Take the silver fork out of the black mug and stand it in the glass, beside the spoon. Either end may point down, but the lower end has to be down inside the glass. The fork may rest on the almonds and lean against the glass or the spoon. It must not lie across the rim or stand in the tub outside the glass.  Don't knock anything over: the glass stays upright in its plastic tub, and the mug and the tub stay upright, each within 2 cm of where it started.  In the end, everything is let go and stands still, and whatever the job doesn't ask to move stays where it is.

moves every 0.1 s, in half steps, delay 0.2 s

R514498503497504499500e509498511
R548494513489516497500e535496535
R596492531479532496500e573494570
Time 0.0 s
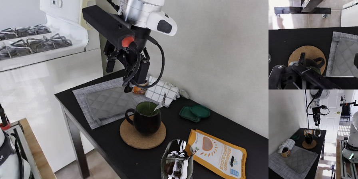C533 R490564353471595506440477576089e409454304

R643498554471546494500e617500604
R675516576466556495500e658512629
R686542597467560496500e684532636
R677562605472558501500e692550627
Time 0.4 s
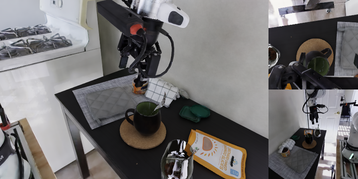C533 R504562358476597501455488589089e419455312

R652572599480552503500e675560602
R614560576489540505500e634556573
R573536547495526503500e584540542
R541512524499514503500
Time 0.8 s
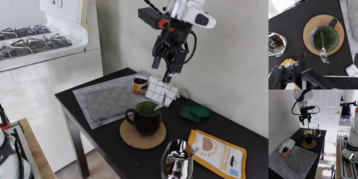C533 R525571372476597495479500598089e438459326

R519494512501508502500
R507486507501506502500
R500486507501506502500
R498490504
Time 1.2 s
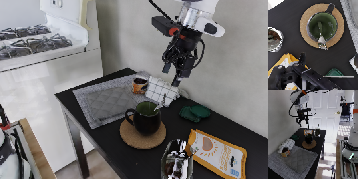C533 R531574374476597495483501599089e446463330

R497494502
R497496499
hold
hold
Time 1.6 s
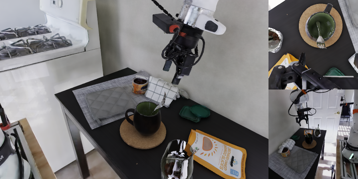C533 R531572375475597496485500599089e447463330

hold
hold
R501524497500500500483
R500546493500500500483
R499576491500500500463
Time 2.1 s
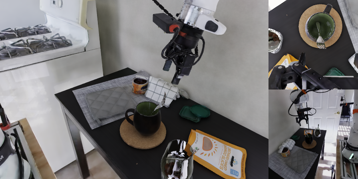C533 R531572375474597496485500599087e447463330

R498592489501500497473
R499592491501500497479
R496582493501500497476
R495566496502498496485
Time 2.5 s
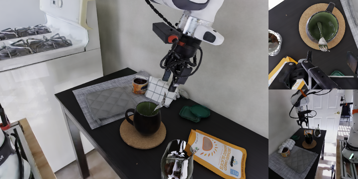C533 R530582373473596495486501599057e449465331

R495552496502498496493
R493542497
R495534499
R497528499
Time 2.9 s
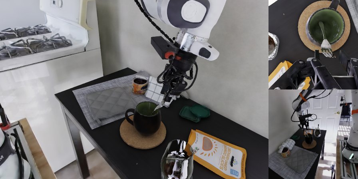C533 R529590373473596495487501599042e452466333

R497526499
R497526499
R497530499
R497530499
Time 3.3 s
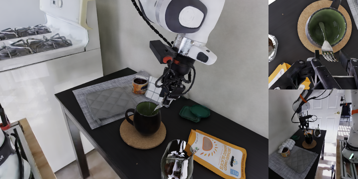C533 R528593373473596495487501599042e452467333

R499526498502498496460
R499520498502498496460
R500516500502498496460
R502514499502496496470
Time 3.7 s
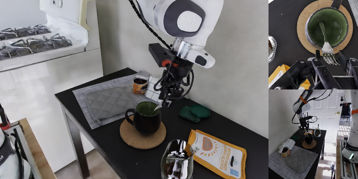C533 R528595372473596495487501599030e453467333

R502512499502496496477
R502512499502496496478
R502512499502496496478
R501512497
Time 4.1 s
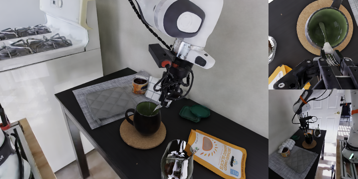C533 R528595373473596495487501599023e453467333

R499512498
R499512498
R500482500502498496490
R503454501503498493490
R503412501505498490490
R503374501504498488490
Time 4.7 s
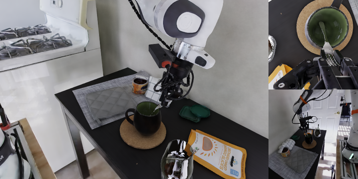C533 R528594373474596496487501599023e452466332

R498350497504498488490
R493338493503498489490
R492338491503498489490
R494342490501500490490
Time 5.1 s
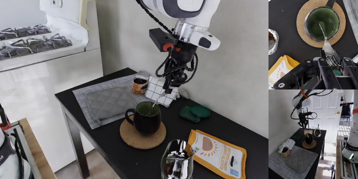C533 R530577374480598500487498599023e444462329

R500358477501500490490
R504372465501500490490
R513402441499492491490
R518426419498482492490
